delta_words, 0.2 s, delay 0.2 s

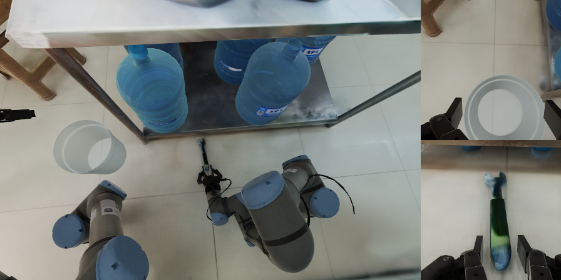R 34 1067 150, -17 53 83, 98 0 20, 40. L -568 567 241, -4 88 47, 99 -1 10, 87. Camera 1089, 5 96 28, 100 -5 0

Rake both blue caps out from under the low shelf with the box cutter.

R up 1 close 40
